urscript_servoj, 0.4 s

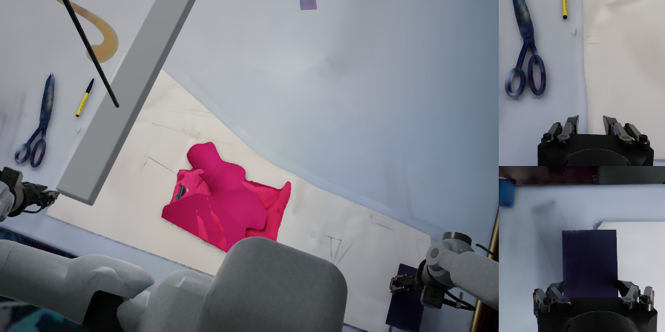R joints 69 41 -151 116 -34 27 -24, 273 -346 65, -12 -1 -99, -3 100 -1, 80. L joints 45 18 51 -93 -90 -1 13, 222 624 51, 42 0 -91, -2 -100 -1, 39. Camera -33 -34 1542, 32 12 -94, 34 -94 0
servoj([1.1998, 0.7199, -2.6296, 2.0232, -0.6013, 0.4765, -0.4152]) # right
rq_move(26) # right
servoj([0.7895, 0.3169, 0.8979, -1.6319, -1.5636, -0.0213, 0.2207]) # left
rq_move(142) # left

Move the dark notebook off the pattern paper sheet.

servoj([1.2899, 0.5621, -2.7788, 1.8708, -0.8233, 0.5826, -0.2678]) # right
rq_move(78) # right
rq_move(141) # left
